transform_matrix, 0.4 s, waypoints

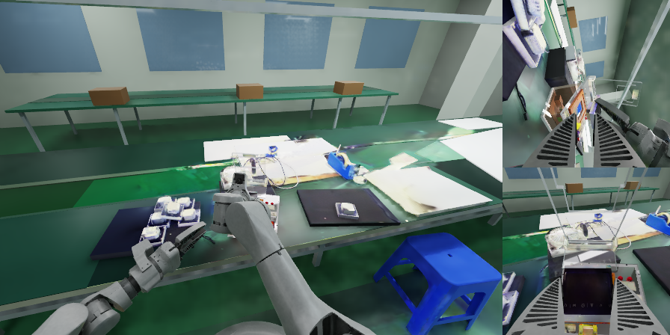R 511 48 181, 82 -10 -56, -12 -99 0, 88. L 399 202 136, 81 -59 2, -12 -13 98, 30. Base. Camera -117 26 685, 87 0 -50, 0 -100 1
right matrix: 0.554 -0.122 0.824 0.511 -0.070 -0.993 -0.100 0.048 0.830 -0.002 -0.558 0.181; gripper: 0.088
left matrix: 0.580 -0.121 0.806 0.399 0.795 -0.132 -0.592 0.202 0.178 0.984 0.020 0.136; gripper: 0.030
base: 0.000 0.000 0.000

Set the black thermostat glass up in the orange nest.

right matrix: 0.562 -0.131 0.817 0.512 -0.083 -0.991 -0.102 0.050 0.823 -0.010 -0.568 0.167; gripper: 0.077
left matrix: 0.574 -0.123 0.810 0.400 0.794 -0.157 -0.587 0.207 0.200 0.980 0.008 0.134; gripper: 0.029
